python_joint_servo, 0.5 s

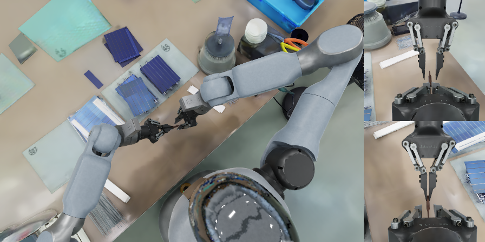R joints -132 -22 80 128 66 -38 -14, 334 -122 110, 14 43 -89, 95 -31 0, 23. L joints 7 -53 40 -100 -27 25 58, 343 -100 109, -24 -73 -64, -95 31 0, 5. Camera 110 41 1176, 21 -17 -96, -64 -77 0
right.servo_j([-2.307, -0.389, 1.400, 2.232, 1.146, -0.658, -0.240])
right.gripper.move(0.023)
left.servo_j([0.120, -0.924, 0.693, -1.739, -0.471, 0.437, 1.019])
left.gripper.move(0.005)

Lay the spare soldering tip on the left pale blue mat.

right.servo_j([-2.087, -0.290, 1.206, 2.311, 1.293, -0.725, -0.099])
right.gripper.move(0.047)
left.servo_j([0.120, -0.897, 0.686, -1.741, -0.477, 0.420, 1.030])
left.gripper.move(0.000)
